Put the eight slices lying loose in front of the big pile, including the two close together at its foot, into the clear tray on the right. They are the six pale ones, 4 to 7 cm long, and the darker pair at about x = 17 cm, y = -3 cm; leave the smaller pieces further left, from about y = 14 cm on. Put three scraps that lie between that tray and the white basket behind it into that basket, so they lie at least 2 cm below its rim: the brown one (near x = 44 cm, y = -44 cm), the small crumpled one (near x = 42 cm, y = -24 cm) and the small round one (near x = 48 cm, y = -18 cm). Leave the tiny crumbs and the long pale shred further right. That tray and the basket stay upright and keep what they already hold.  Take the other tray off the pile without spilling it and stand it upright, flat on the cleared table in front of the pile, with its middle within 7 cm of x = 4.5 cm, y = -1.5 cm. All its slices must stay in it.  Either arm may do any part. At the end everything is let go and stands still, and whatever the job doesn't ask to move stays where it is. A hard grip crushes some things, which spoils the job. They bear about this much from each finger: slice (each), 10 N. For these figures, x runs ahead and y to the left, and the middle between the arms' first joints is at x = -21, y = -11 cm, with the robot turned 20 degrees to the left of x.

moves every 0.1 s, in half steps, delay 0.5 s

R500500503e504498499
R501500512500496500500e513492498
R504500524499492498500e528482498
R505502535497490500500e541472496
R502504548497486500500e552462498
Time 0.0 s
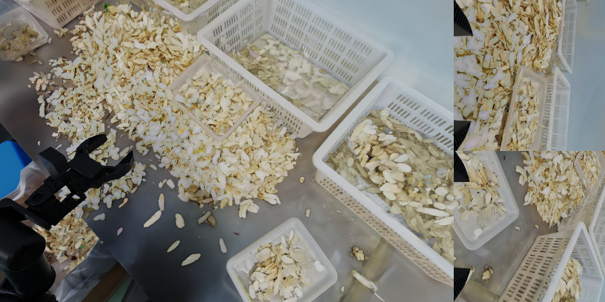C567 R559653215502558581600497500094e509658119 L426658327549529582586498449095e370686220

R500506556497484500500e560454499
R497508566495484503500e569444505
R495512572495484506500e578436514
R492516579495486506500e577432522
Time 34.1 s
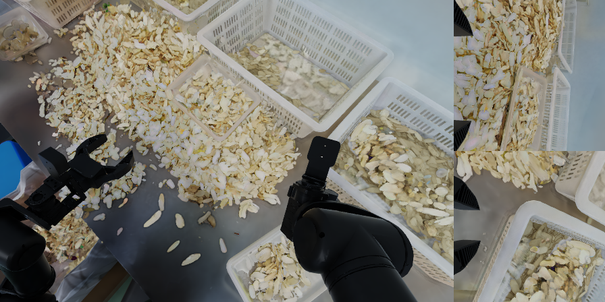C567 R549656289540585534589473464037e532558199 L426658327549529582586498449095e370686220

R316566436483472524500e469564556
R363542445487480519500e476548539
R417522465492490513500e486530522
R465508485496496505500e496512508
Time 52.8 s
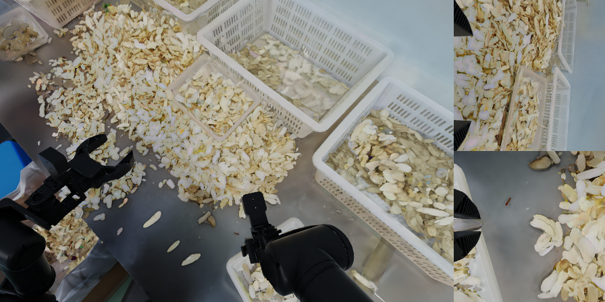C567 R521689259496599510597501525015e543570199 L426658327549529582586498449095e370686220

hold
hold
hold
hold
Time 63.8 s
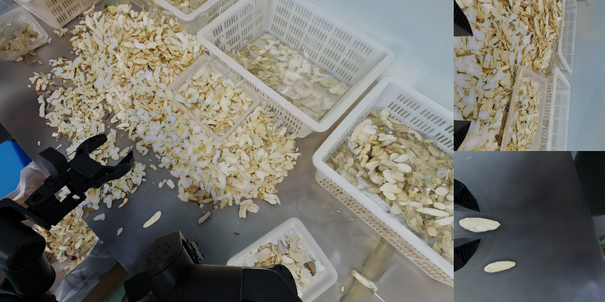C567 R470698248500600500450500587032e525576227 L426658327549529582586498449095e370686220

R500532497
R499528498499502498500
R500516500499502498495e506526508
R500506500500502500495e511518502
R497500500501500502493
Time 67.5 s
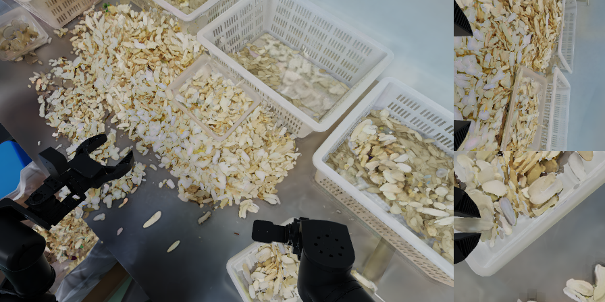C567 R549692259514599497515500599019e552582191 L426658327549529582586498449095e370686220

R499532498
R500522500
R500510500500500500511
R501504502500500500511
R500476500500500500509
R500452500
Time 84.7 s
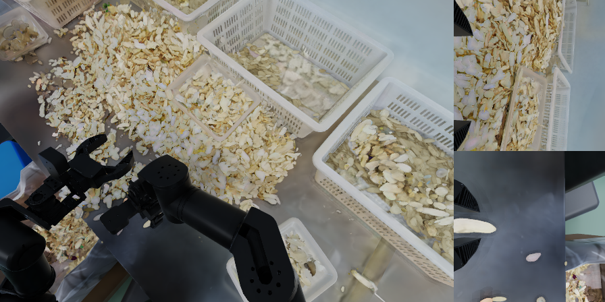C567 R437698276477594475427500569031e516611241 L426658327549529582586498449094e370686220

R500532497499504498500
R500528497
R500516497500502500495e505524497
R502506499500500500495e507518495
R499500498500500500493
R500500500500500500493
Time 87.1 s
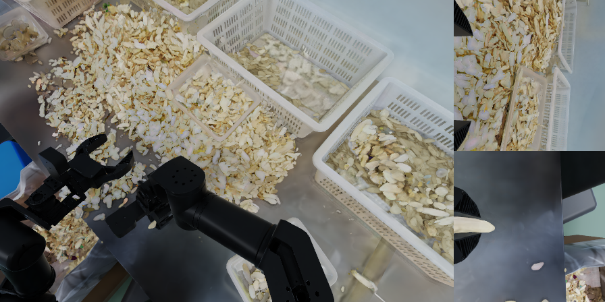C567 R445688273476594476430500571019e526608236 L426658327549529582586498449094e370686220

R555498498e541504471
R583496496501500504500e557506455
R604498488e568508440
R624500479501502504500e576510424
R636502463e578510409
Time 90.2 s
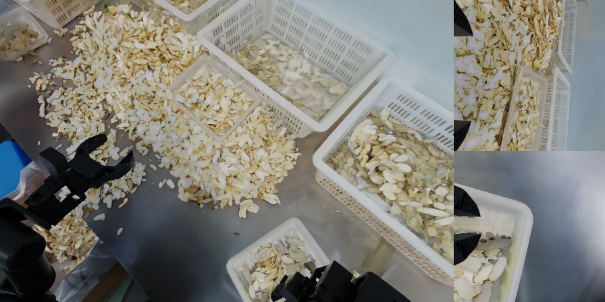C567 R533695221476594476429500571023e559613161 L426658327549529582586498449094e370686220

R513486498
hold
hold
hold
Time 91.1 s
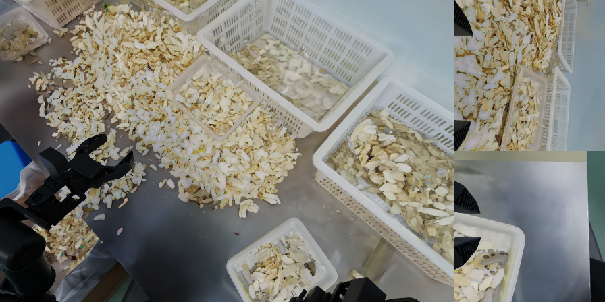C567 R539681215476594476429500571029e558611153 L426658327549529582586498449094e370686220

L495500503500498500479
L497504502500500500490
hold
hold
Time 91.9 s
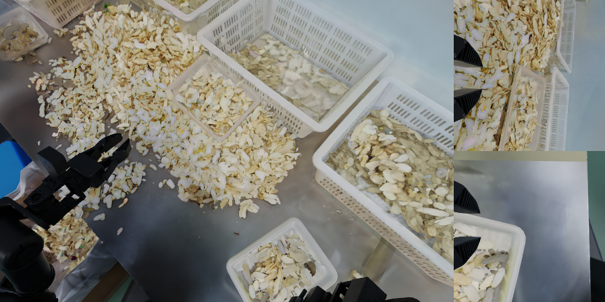C567 R539681215476594476429500571029e558611153 L426657327550528582586498448027e369685221

L578452528518524502500e504494558
L612432534528534505500e503486581
L638426530536542514500e503476601
L656428520543548526500e502464614
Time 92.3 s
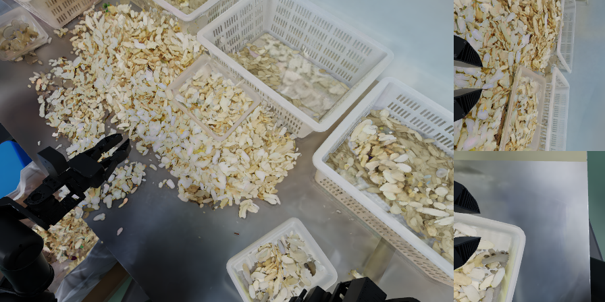C567 R539681215476594476429500571029e558611153 L426657327550528582586498449027e369685222

L659446508548552540500e502450621
L651476496551554552500e496438620
L627516496552550566500e492426613
L589554508551544579500e489418603
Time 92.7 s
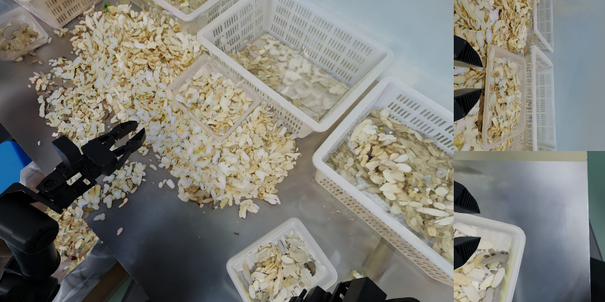C567 R539681215476594476429500571029e558611153 L442647333563518575575510435027e369683234

L544582528545536585500e487414590
L494598551539524587500e484416575
L454594567534514583500e481422560
L432578570527506574500e482434544
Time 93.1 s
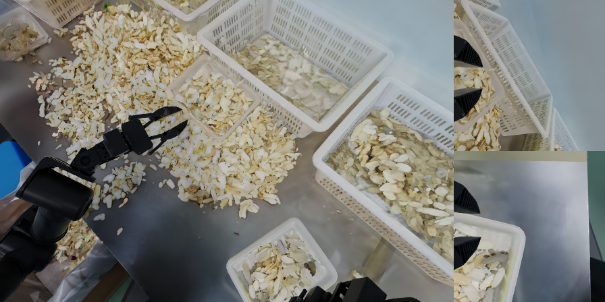C567 R539681215476594476429500571029e558611153 L473639335582520554537554424027e369673257

L432556563519502558500e487450531
L454530539510500535500e493470517
L480510517504500512500e496488508
L497502502
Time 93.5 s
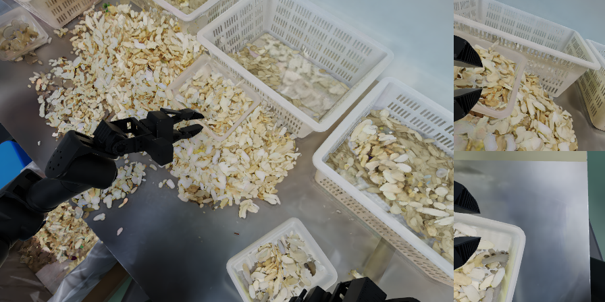C567 R539681215476594476429500571029e558611153 L478657341571553547478579443027e366657274

L500502497
hold
hold
hold
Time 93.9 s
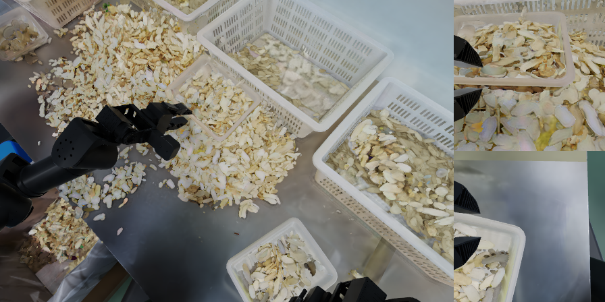C567 R539681215476594476429500571029e558611153 L467666352551568553451573453027e363648280

L507512503501498502500
L513524505500496500500
L521532512
L518532519
L515528518
L511514512
L505504504501500502473
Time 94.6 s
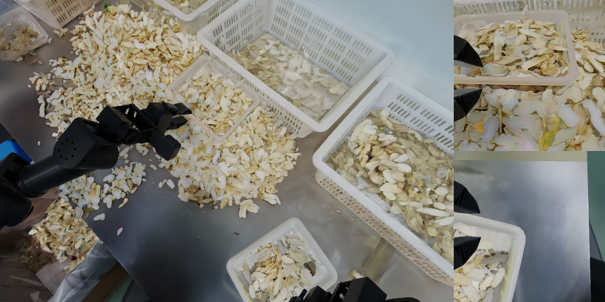C567 R539681215476594476429500571029e558611153 L467668353550568554451573453027e364648280

L501498502501500502473
L503498500500500500482
L502502499498500501490
L502502499498500501490
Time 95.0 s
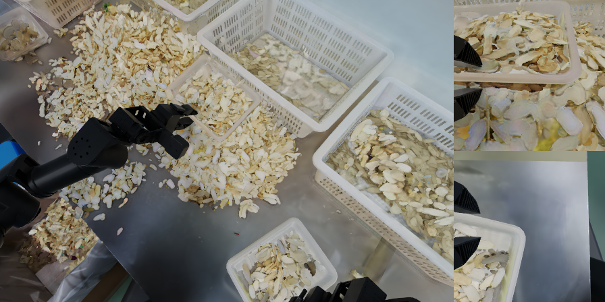C567 R539681215476594476429500571029e558611153 L471673356549568554451573452027e368649280

L500502500500500500490
L489486488
L479468478
L487470485
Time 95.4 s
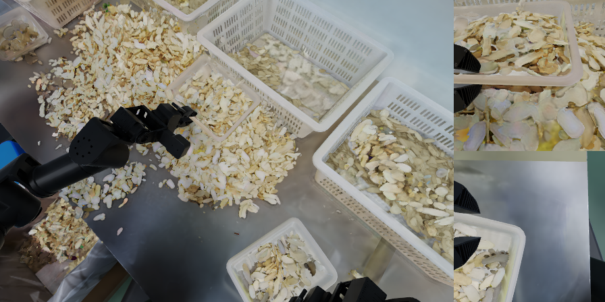C567 R539681215476594476429500571029e558611153 L471673356549568554451573452011e368649280

L497480500
L500492503
L500492503
L500492503
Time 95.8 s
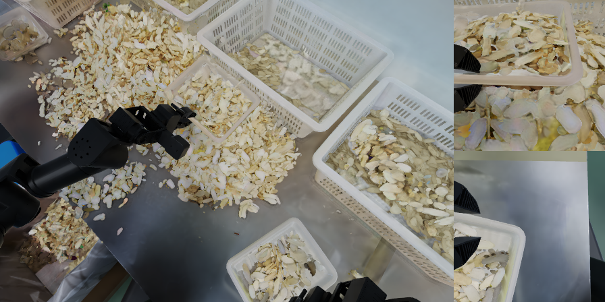C567 R539681215476594476429500571029e558611153 L469672354548569553450572452011e367649280

L500492503
L500492503
L500494503
hold
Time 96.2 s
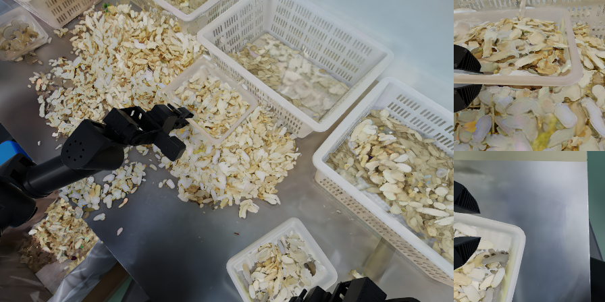C567 R539681215476594476429500571029e558611153 L469670353549569553450572452010e366649280

L482476481500506500490
L462456460498510501490
L450444447498518501490
L450446440498528501490
L445440439498530501490
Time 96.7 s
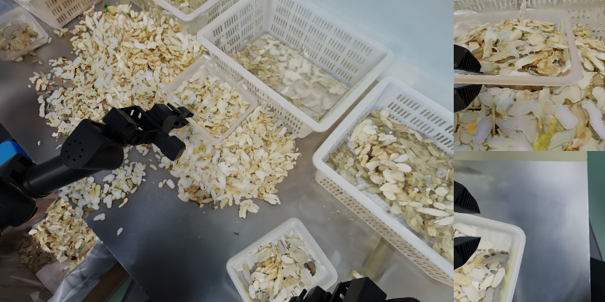C567 R539681215476594476429500571029e558611153 L469670353549569554451573452010e364648280

L442432438498528501490
L442426438500528500490
L440428439500530500490
L441432441498530501490
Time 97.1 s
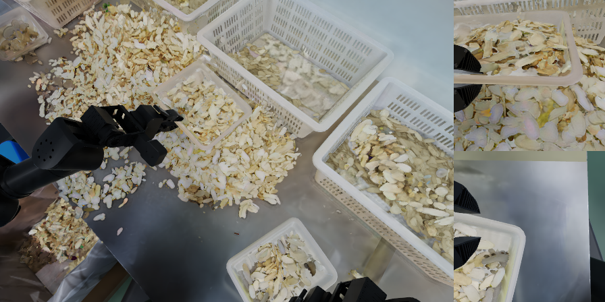C567 R539681215476594476429500571029e558611153 L461662344554570547445571456010e355645279

L443432443498528501490
L448436446498526501490
L449438452498524501490
L472464478500514500490
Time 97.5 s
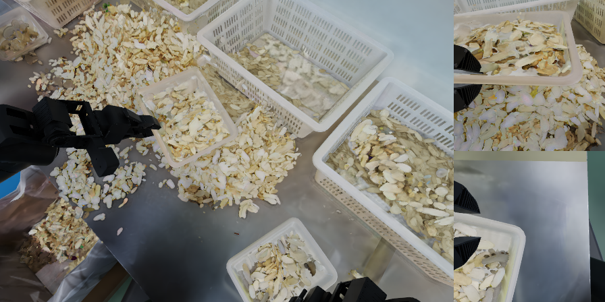C567 R539681215476594476429500571029e558611153 L449648331562572532436570469010e340637275

L491486501
hold
hold
hold
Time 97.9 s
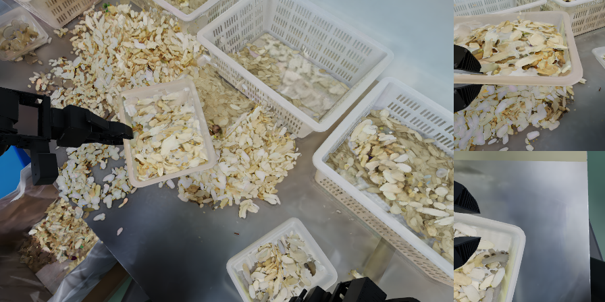C567 R539681215476594476429500571029e558611153 L438636317566573517429568482010e331629271

L504508495498502501490e504506502
L512530482500510503490e508518501
L520562466501522502490e514536500
L526592447500532503490e519556496
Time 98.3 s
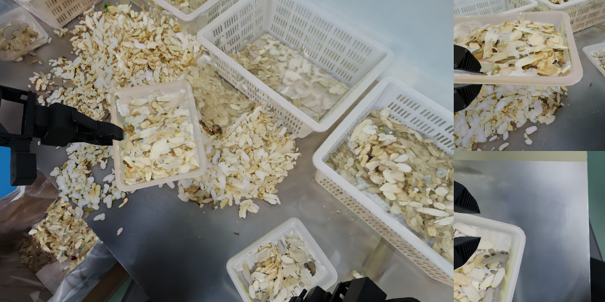C567 R539681215476594476429500571029e558611153 L435633316567573515428568485010e329627270

L527616430498538504490e524570488
L521630412498540501490e524578478
L514634398497542500490e521584468
L505632389494542499490e523584459
L498624386493540497490e520578452
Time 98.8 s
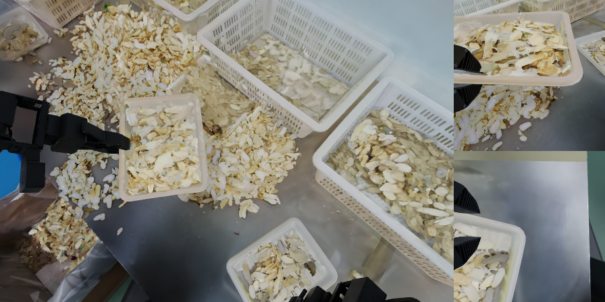C567 R539681215476594476429500571029e558611153 L438641311567574508426567494010e331632270

L492610388492536496490e515568448
L487590399492528496490e512556450
L488566420493520497490e508542455
L492538450494512499490e505526472
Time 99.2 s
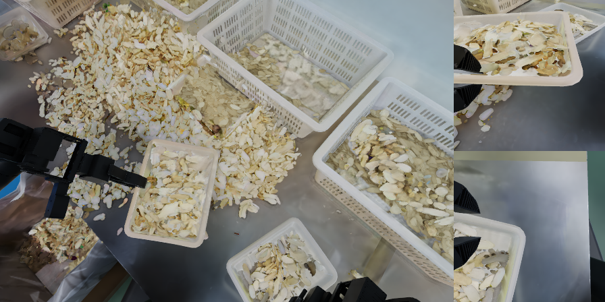C567 R539681215476594476429500571029e558611153 L442667293565575489427566518010e336648265

L498514480e502510489
L499502496
hold
hold
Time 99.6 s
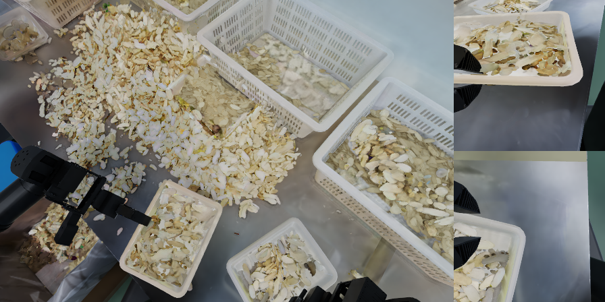C567 R539681215476594476429500571029e558611153 L440688272562573471434568532010e339660257

hold
L500522497
L500538497500500497490
L500540497
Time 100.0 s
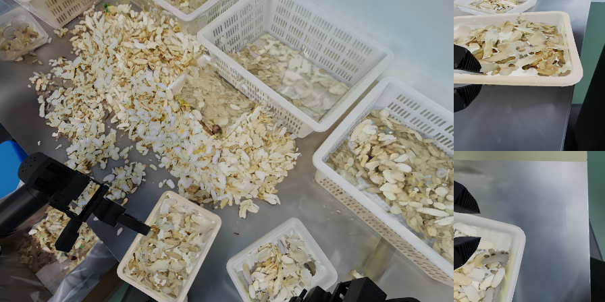C567 R539681215476594476429500571029e558611153 L439691267561573468436569534010e340663253

L500522500
L500516500
L502516499
L500510497499500498514
L499506498500500500514
L499504498498500501512
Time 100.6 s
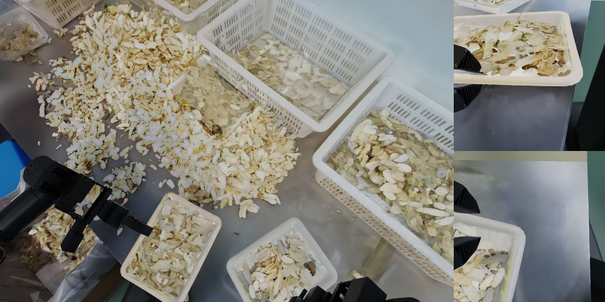C567 R539681215476594476429500571029e558611153 L439697267561572468436569534010e341666251

L500504500498500501505
hold
hold
hold
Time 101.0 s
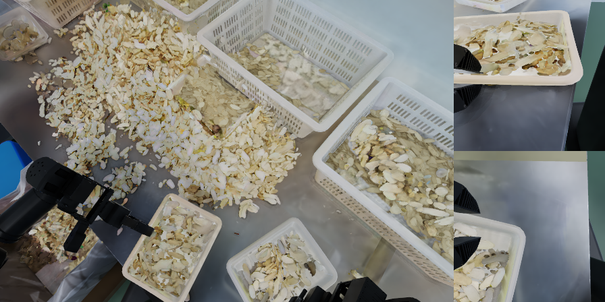C567 R539681215476594476429500571029e558611153 L439699267562572468437570534015e342667250

hold
L489488505
L480474509
L484480509
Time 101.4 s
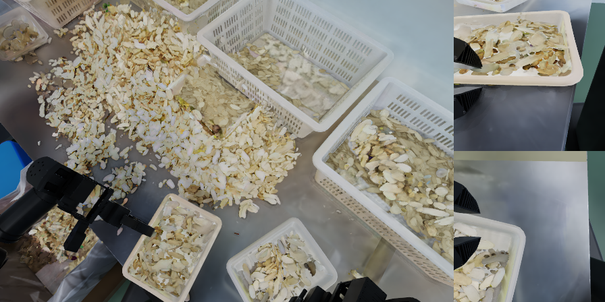C567 R539681215476594476429500571029e558611153 L439700267562571468437570533023e342666250

L496492505
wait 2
L481472511
L461448520
L454422528
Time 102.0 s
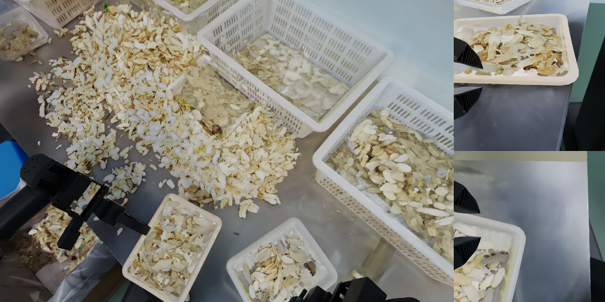C567 R539681215476594476429500571029e558611153 L437697268562572467437570533023e339664252

L461404525
L479440515
L495484506
hold
hold
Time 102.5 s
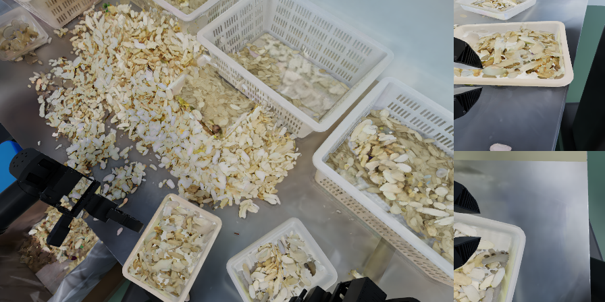C567 R539681215476594476429500571029e558611153 L432689270562571466437570533023e335659254

hold
hold
hold
hold
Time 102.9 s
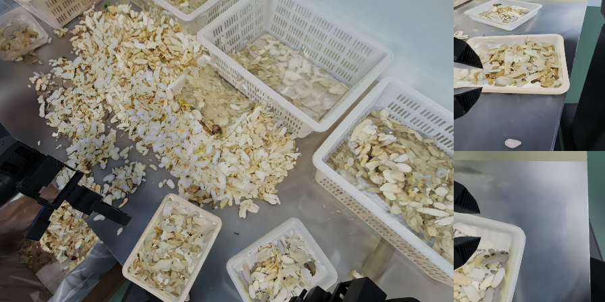C567 R539681215476594476429500571029e558611153 L428679273562572467437570533023e331652257

hold
hold
hold
hold
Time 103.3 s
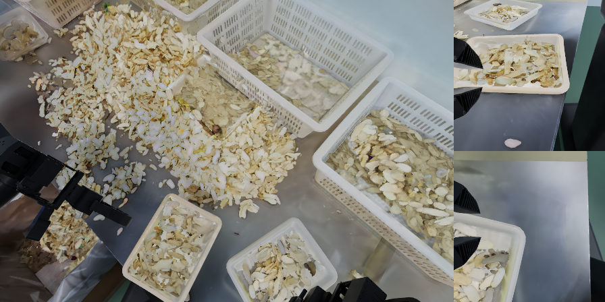C567 R539681215476594476429500571029e558611153 L428679273562572467437570533023e331652257

hold
hold
hold
hold
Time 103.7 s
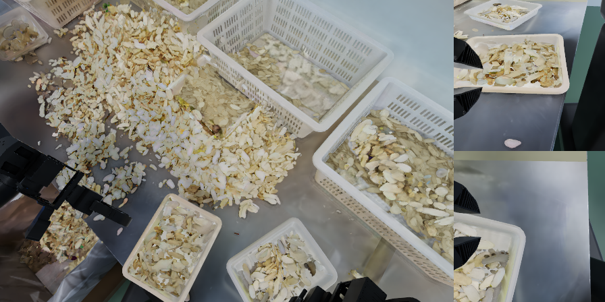C567 R539681215476594476429500571029e558611153 L428679273562572467437570533023e331652257

done
